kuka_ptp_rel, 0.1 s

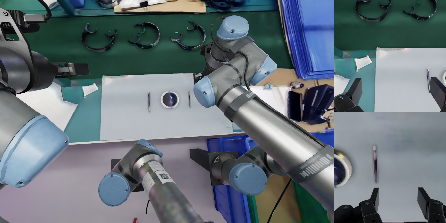R joints -60 -89 -117 -74 96 29, 395 -145 143, -19 1 -98, 0 -100 -1, 54. L joints -45 -54 -112 -84 71 40, 373 314 403, 46 0 -89, 1 -100 0, 88. Camera 170 65 789, 18 -4 -98, -6 -100 3

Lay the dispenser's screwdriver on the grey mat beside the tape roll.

R: PTP_REL {A1 -1.87, A2 3.64, A3 -0.94, A4 -0.22, A5 -1.23, A6 -2.00}
R: GRIP(87.6)
L: GRIP(87.5)
